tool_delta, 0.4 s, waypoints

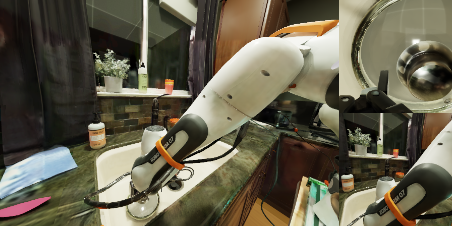R -89 473 391, -13 99 9, -81 -5 -59, 75. Camera 305, 1 21 98, 100 -6 0

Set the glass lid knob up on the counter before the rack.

R499500503499500499499
